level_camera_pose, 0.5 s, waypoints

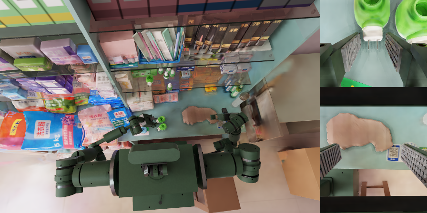R 386 1132 334, -3 95 31, 100 0 10, 85. L -58 1375 357, 42 89 17, 38 -1 -92, 39. Camera 1397, -2 94 34, 100 2 0
R597783334497595531600500510085 L485844339542589517538499408039

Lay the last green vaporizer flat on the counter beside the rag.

L479804350524592531580500440041
